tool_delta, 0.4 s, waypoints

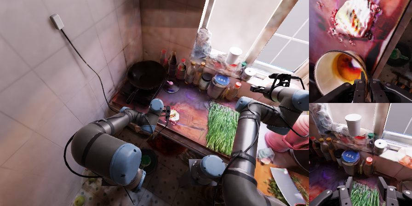R 591 668 538, 9 66 75, 99 -1 -11, 53. L 21 1000 530, 2 96 27, -8 27 -96, 8. Camera 1809, 1 84 54, 100 -1 0

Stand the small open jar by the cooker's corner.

R500500500500500500499 L500507524500500500492
